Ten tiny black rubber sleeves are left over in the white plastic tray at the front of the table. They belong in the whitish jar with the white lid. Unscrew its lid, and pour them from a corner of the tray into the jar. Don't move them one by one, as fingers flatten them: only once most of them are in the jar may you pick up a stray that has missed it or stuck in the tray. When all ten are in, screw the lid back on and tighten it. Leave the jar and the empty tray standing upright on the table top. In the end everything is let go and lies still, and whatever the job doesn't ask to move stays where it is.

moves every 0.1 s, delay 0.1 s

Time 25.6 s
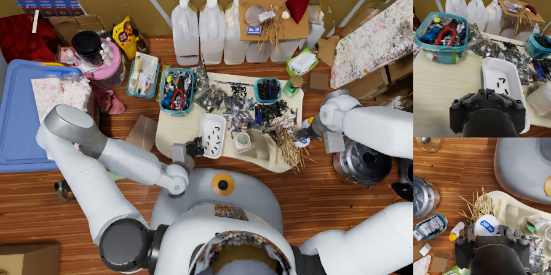C576 R588741310500600500401500490057e604589264 L495772323528571565596475486004e406666301

L500483501
L501467502
L502457503
L504460503
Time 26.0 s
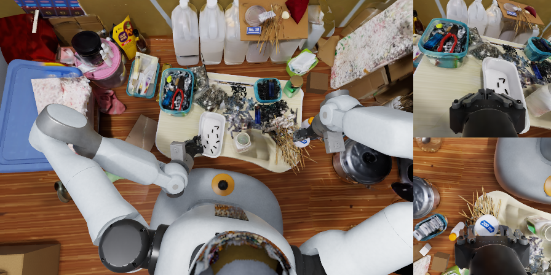C576 R588741310500600500401500490057e604589264 L495765323527572564596476487004e403661300

L504470502
L502484501
L502493501
L501498500
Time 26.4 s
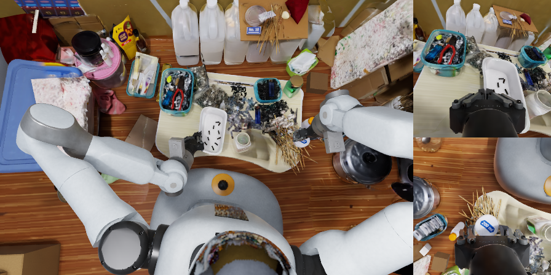C576 R588741310500600500401500490057e604589264 L495755324528571565596475486004e400655297

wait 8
L500498502500502501497
L499496503499505502497
L499492506498510504497
L498488509497514505497
